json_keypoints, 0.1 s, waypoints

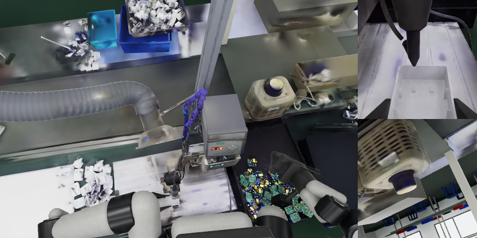R 195 -268 362, 76 -4 -64, 35 86 37, 89. L 148 114 59, 8 -99 -12, -100 -8 0, 37. Camera 24 81 1063, 44 -4 -90, -10 -100 0
{"right": {"points": [103.6, -263.4, 439.2, 176.4, -314.8, 342.1, 214.3, -220.8, 381.9]}, "left": {"points": [138.1, 232.6, 73.4, 119.5, 111.5, 59.0, 176.4, 116.2, 59.0]}}

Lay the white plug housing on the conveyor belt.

{"left": {"points": [135.6, 232.7, 81.9, 136.0, 113.2, 67.0, 155.9, 114.9, 67.0]}}
